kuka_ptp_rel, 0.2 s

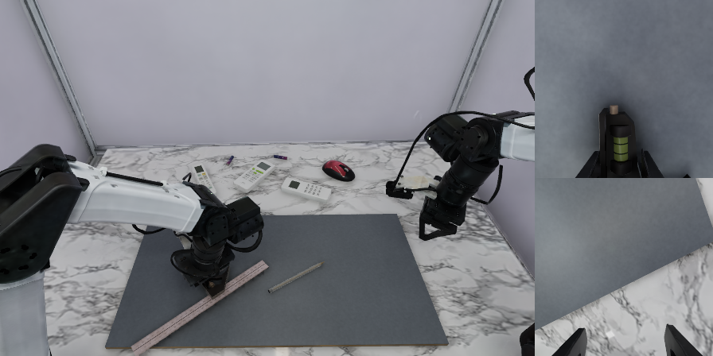R joints 16 87 66 -62 -7 -44, 269 -302 123, 8 15 -99, 87 -50 -1, 59. L joints -54 110 69 -51 -20 -91, 239 170 34, 27 23 -93, 60 -80 -2, 28. Camera -186 36 656, 76 -2 -65, -3 -100 -1

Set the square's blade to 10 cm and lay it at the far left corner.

R: GRIP(58.2)
L: PTP_REL {A1 -0.09, A2 0.12, A3 0.05, A4 -0.26, A5 0.21, A6 0.05}
L: GRIP(59.8)
